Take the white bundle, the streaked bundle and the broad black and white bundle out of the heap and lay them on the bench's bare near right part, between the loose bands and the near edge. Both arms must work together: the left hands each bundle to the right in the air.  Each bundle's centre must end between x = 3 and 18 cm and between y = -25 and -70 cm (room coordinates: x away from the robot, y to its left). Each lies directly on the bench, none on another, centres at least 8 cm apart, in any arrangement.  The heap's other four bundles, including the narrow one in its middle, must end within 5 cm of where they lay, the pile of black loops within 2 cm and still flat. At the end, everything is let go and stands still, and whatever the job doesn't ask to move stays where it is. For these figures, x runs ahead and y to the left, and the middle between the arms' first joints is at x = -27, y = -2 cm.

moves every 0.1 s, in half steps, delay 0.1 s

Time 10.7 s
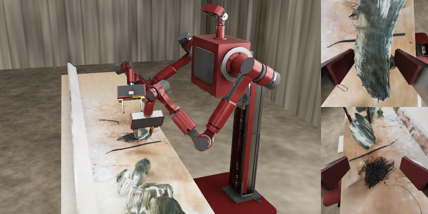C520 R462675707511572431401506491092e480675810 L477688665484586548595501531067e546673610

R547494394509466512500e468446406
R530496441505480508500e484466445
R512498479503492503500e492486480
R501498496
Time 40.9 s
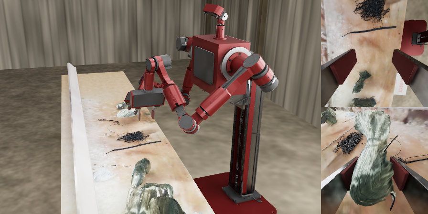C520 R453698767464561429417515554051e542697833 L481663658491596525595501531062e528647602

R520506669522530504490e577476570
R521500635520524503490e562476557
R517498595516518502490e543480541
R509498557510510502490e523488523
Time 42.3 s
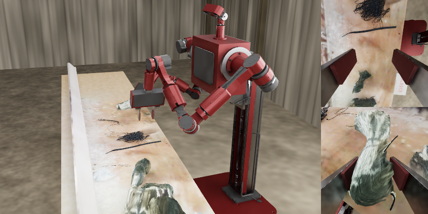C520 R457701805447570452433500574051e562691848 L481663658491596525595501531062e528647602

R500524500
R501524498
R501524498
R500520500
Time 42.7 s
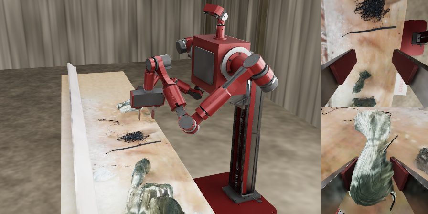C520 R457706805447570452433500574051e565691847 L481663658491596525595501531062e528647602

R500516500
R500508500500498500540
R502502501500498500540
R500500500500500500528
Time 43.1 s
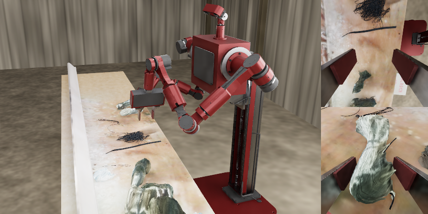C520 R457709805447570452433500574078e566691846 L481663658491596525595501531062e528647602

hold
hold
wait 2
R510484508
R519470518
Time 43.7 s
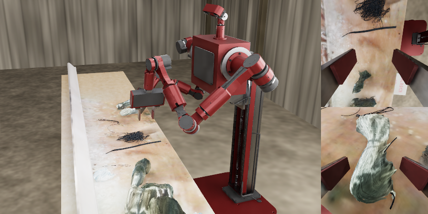C520 R457709805447570452433500574092e567691847 L481663658491596525595501531062e528647602

R530450530
R540434536
R540426536
R537420533
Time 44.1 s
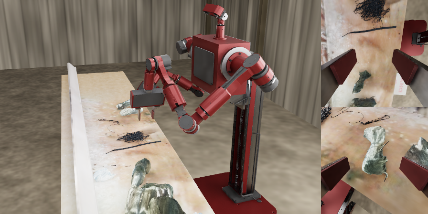C520 R464697811447570452433500574092e568688854 L481663658491596525595501531062e528647602

R527436525
R519454518
R510480508
R501496503
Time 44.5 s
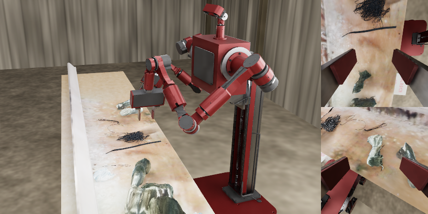C520 R469685816447570452433500574092e567684862 L481663658491596525595501531062e528647602

hold
hold
L498500499502498501500e502504501
L491500497509494503500e511518500
L483500489519486507500e522534499
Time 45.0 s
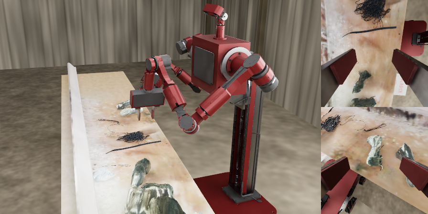C520 R469684816447570452433500574092e567684863 L480663657490596526595501532062e529648602

L474500478524476509500e534550500
L467504462530468511500e544562501
L464508440533462514500e556572503
L465516415532454516500e568578506
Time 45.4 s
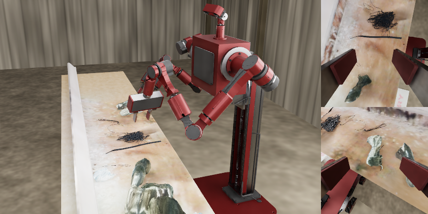C520 R469684816447570452433500574092e567684863 L474662651476588542587500550062e537659602

L473526386531446515500e578580509
L487538359527440514500e587580512
L507550333521434512500e594576517
L535560315516432510500e599570521
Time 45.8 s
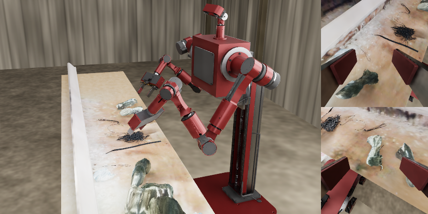C520 R469684816447570452433500574092e567684863 L469668624448573543559495580062e554676604

L563564308510432508500e600562523
L589568307503432503500e598554523
L611568317498434499500e596546524
L622558340494442498500e587536525
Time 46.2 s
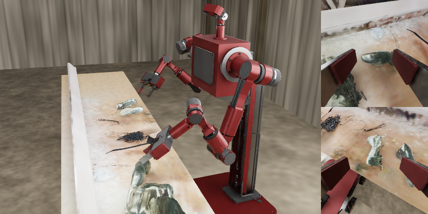C520 R469684816447570452433500574092e567684863 L484681583428568515513492599062e574688609

L627546361491450497500e577528523
L613534392491460495500e562520518
L589524426493472495500e546512514
L556514457494482498500e528508510
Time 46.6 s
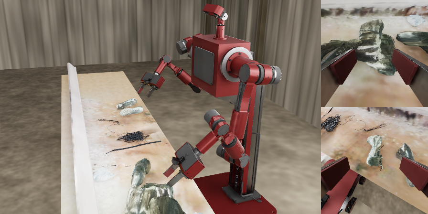C520 R469684816447570452433500574092e567684863 L508690556430570487479498598062e588694613

L521506484498494499500e511504504
L506502496
hold
hold
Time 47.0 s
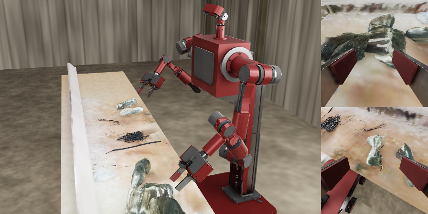C520 R469684816447570452433500574092e567684863 L513691552431570482474500597062e592695614

hold
L500506500
L500510500
L501516503
L501522504
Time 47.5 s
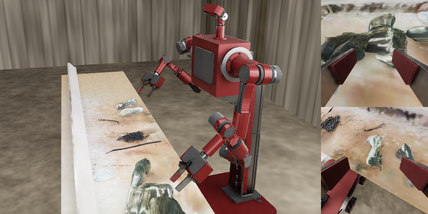C520 R469684816447570452433500574092e567684863 L513692552431570481474500597062e592695614

L501526504
L501526503
L501526503
L499524502
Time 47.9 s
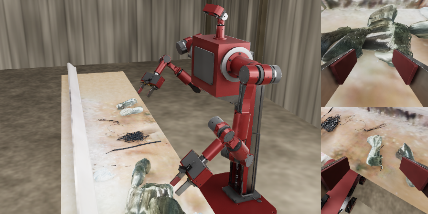C520 R469684816447570452433500574092e567684863 L513697553431570481474500597062e595696618

L499524502
L501526503
L501524503
L501526503
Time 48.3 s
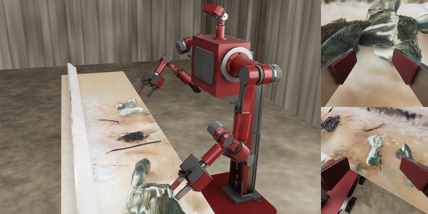C520 R469684816447570452433500574092e567684863 L512702553431570481474500597062e597697621

L499524504
L496522505
L492520505
L487520506
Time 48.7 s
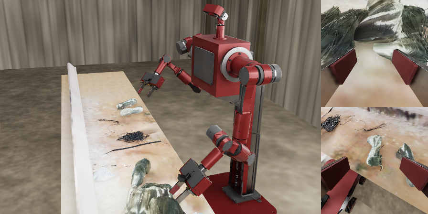C520 R469684816447570452433500574092e567684863 L512707554431570481474500597062e598697624

L484514503
L481510500
L478504496
L477500494
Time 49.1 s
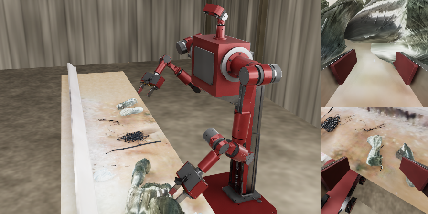C520 R469684816447570452433500574092e567684863 L509711554431570481474500597062e597697625

L477500494
L477500494
L477498494
L477498494
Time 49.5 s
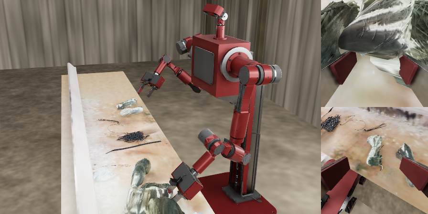C520 R469684816447570452433500574092e567684863 L503711553431570482474500597062e593696624

L482500496
L487500495
L492500497500498500460
L498498499500498500460
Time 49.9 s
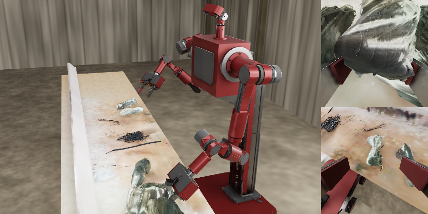C520 R469684816447570452433500574092e567684863 L500711552431570481474500597054e590696623

L501500498500500500460
L500500500500500500460
L500500500500500500460
L500488500
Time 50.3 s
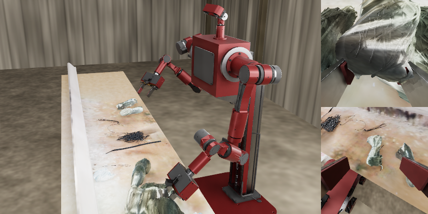C520 R469684816447570452433500574092e567684863 L500711552431570481473500596046e590696623

L500472500
L500450500
L501432498
L499424497
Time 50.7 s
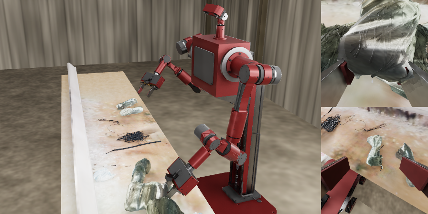C520 R469684816447570452433500574092e567684863 L500703553431570482474499596046e587695621

L498426499
L498446499
L498462499
L500482500
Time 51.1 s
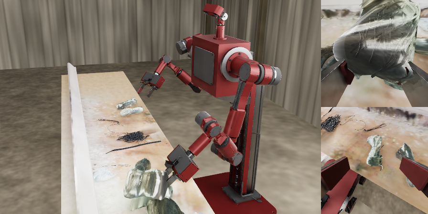C520 R469684816447570452433500574092e567684863 L500690553431570482474499597046e581692615

hold
hold
hold
L486500514500508500490e497498497
L451500559500526500490e487496495
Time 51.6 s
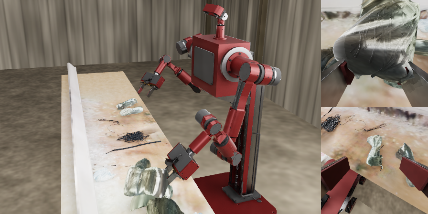C520 R469684816447570452433500574092e567684863 L499689553431570482475500597046e579691614

L412500619500550500490e477492494
L392500674502572501490e467488492
L396496718502586501490e458484491
L419496747500594500490e453482494
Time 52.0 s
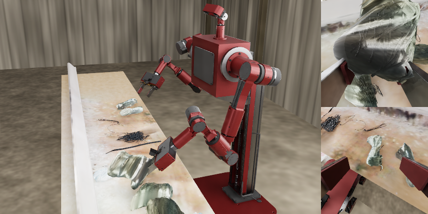C520 R469684816447570452433500574092e567684863 L481688582430570512517500598046e574690612

L453494759499600502490e453480496
L492498746500596500490e455480496
L524500717500586500490e458480500
L539500674500572500490e466484500
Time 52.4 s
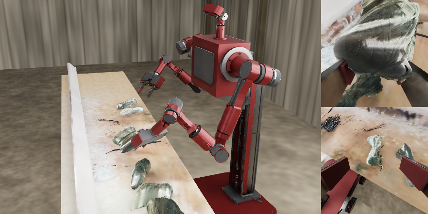C520 R469684816447570452433500574092e567684863 L473688635455570555578501562046e565685611

L543502628501556498490e472486501
L528502570500532500490e485492501
L510500525500510500490e496498501
L502500505
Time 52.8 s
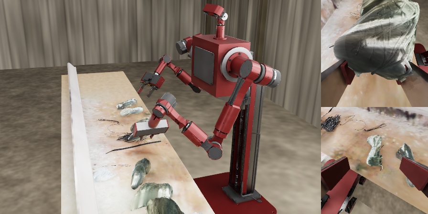C520 R469684816447570452433500574092e567684863 L480689659477571567595501532046e560683611

hold
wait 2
R496502492498498499500e495504496
R490506469492494499500e479512486
R482508438485486499500e464524470
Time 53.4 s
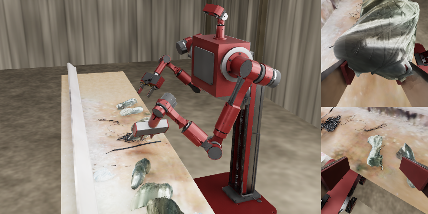C520 R469685815448570451432501573092e565685861 L481689659478571567595500531046e560683611

R473508405479478499500e444534456
R468504378475472499500e426538446
R467498350472464501500e411538434
R469490332474458501500e397534427
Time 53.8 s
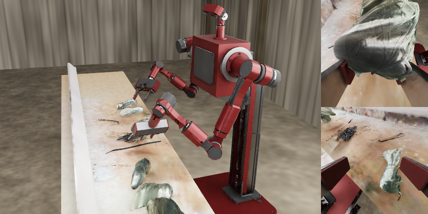C520 R464687792460561432419512558092e552691852 L481689659478571567595500531046e560683611

R475480317475452504500e383526417
R483472311479450505500e378514413
R493468313485448507500e374502414
R505466317490446511500e369488414
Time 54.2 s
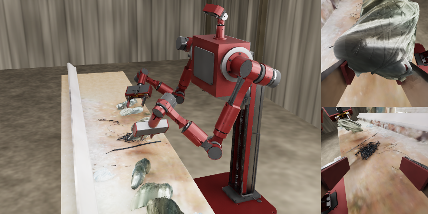C520 R460683753488547413404517523092e528695835 L481689659478571567595500531046e560683611

R514468333495448513500e377476417
R518472349501450515500e379464422
R518480375505458515500e391456431
R514488397510464514500e405452440
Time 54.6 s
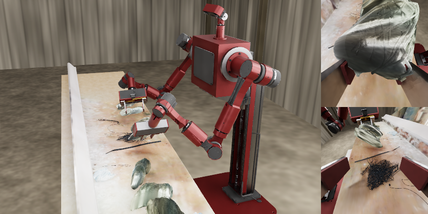C520 R463678719517546413402508485092e503690818 L481689659478571567595500531046e560683611

R513494417510468514500e419452447
R505496438509474512500e435456457
R502498458507482509500e453466470
R502500477504492506500e474480484
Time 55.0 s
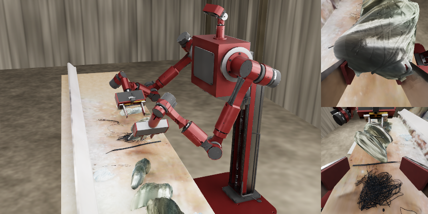C520 R465677702531554422407501464092e487681808 L481689659478571567595500531046e560683611

R498498493e491492495
hold
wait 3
R505506491
R511512483
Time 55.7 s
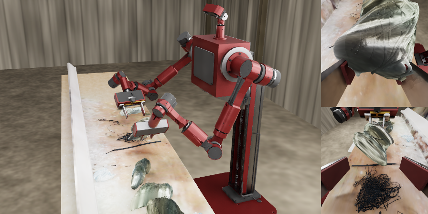C520 R465677700532556423408500462092e484679806 L481689659478571567595500531046e560683611

R511516481
R511516481502500501500
R507512486
R505510485
